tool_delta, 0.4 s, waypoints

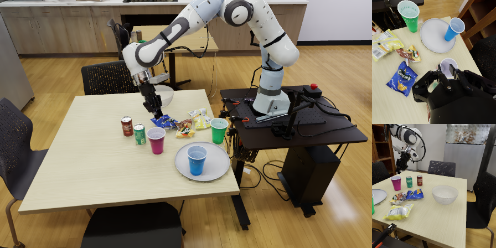R -131 674 974, 37 86 -35, -33 -23 -91, 33. Camera 859, 0 60 80, 100 0 0

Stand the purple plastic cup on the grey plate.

R476493500498501508499
